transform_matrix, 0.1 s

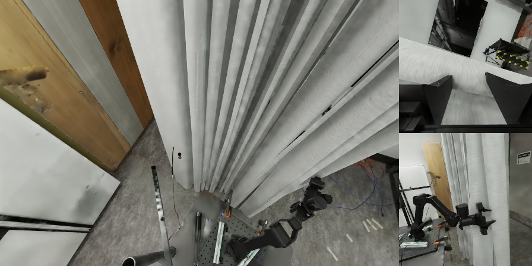R 537 -220 197, 100 -6 -3, -5 -32 -94, 59. Camera -38 193 1127, 43 28 -86, 54 -84 0
matrix: -0.050 -0.049 0.998 0.537 -0.944 -0.325 -0.063 -0.220 0.327 -0.945 -0.030 0.197; gripper: 0.059

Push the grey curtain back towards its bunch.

matrix: -0.060 -0.062 0.996 0.538 -0.944 -0.321 -0.077 -0.228 0.324 -0.945 -0.039 0.196; gripper: 0.056
